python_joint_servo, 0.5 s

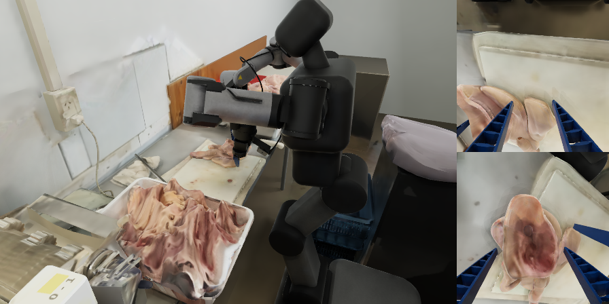R joints -90 -65 87 -108 76 -64 -59, 329 -111 63, -12 22 -97, -45 86 25, 100. L joints 83 176 88 -129 -114 -59 -30, 262 -15 42, 13 -25 -96, -7 96 -26, 56. Camera -89 910 677, 34 -78 -52, -92 -40 0
right.servo_j([-1.564, -1.141, 1.518, -1.877, 1.327, -1.123, -1.025])
right.gripper.move(0.100)
left.servo_j([1.456, 3.079, 1.538, -2.256, -1.986, -1.037, -0.528])
left.gripper.move(0.056)

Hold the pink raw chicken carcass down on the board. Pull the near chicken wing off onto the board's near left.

right.servo_j([-1.545, -1.120, 1.533, -1.867, 1.352, -1.099, -1.015])
right.gripper.move(0.101)
left.servo_j([1.474, 3.085, 1.522, -2.226, -2.002, -1.020, -0.510])
